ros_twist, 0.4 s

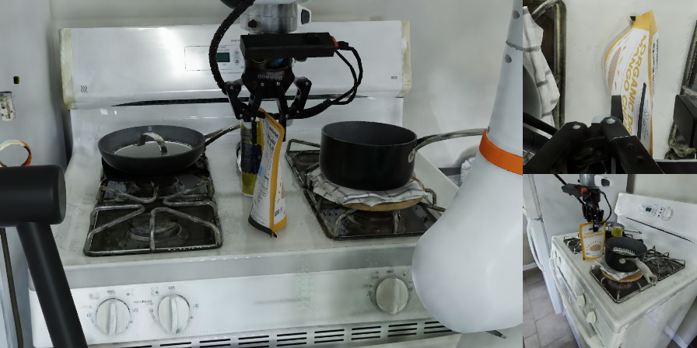R 518 145 158, 0 0 -100, -3 100 0, 40. Camera -509 361 494, 92 -18 -36, -20 -98 0

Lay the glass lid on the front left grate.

twist: {linear: {x: 0.000, y: 0.000, z: 0.117}, angular: {x: -0.01, y: -0.01, z: 0.01}}
gripper: {position: 0.062}
